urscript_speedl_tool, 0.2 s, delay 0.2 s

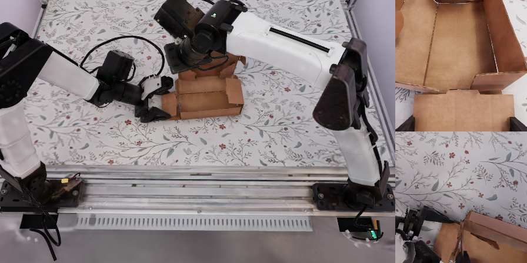R -36 584 492, -28 86 43, 91 9 41, 0. L -80 731 453, 82 57 7, 8 0 -100, 81. Camera 750, 2 90 45, 100 -2 0

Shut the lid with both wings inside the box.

speedl(in_tool([-0.010, -0.011, -0.011, -0.25, 0.14, 0.15]), a=5) # right
rq_move(255) # right
speedl(in_tool([0.000, 0.000, 0.000, 0.00, 0.00, 0.00]), a=5) # left
rq_move(66) # left
